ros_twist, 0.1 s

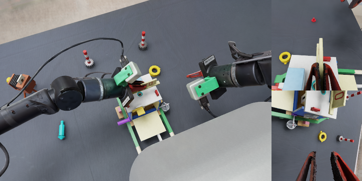R 338 -182 279, 49 33 -81, 84 9 54, 17. L 397 -40 243, -3 -87 -50, -100 1 3, 5. Camera 169 79 783, 37 -16 -91, -40 -92 0

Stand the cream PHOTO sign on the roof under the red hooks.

right_twist: {linear: {x: 0.000, y: 0.000, z: 0.000}, angular: {x: 0.00, y: 0.00, z: 0.00}}
right_gripper: {position: 0.018}
left_twist: {linear: {x: -0.010, y: -0.001, z: -0.047}, angular: {x: -0.03, y: -0.02, z: -0.05}}
left_gripper: {position: 0.000}
